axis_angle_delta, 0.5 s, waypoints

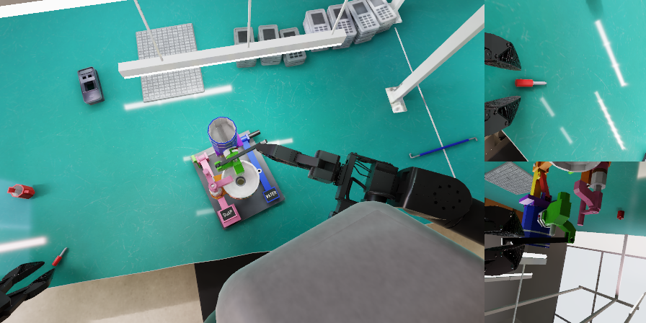R 347 -29 288, 53 85 -9, -11 17 98, 9. L 205 608 36, 45 -41 -79, -60 -79 7, 36. Camera 168 51 861, 27 -6 -96, -21 -98 0

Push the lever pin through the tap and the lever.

right position: 0.0 0.0 0.0; gripper: 0.0
left position: 1.1 -1.0 -2.0; rotation: 0.58 0.18 -0.80 0.4; gripper: 3.2
